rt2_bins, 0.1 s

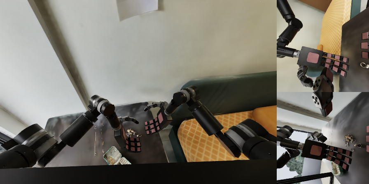R 563 -65 196, 76 52 -39, -61 37 -70, 117, tips -37 84 168, 71 208 224, 68 235 199, 66 254 167. L 475 -16 175, 76 -37 -54, 65 49 58, 117, tips -34 -91 163, 58 -217 210, 51 -241 183, 49 -259 151. Base. Camera 104 1 924, 69 -3 -73, -3 -100 1

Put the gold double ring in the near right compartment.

0 130 130 128 128 128 128 0 128 128 128 128 128 128 128 128 128 128 128 128 129 129 127 128 129 126 9 128 128 128 128 128 128 128 128 128 128 128 128 128 128 128
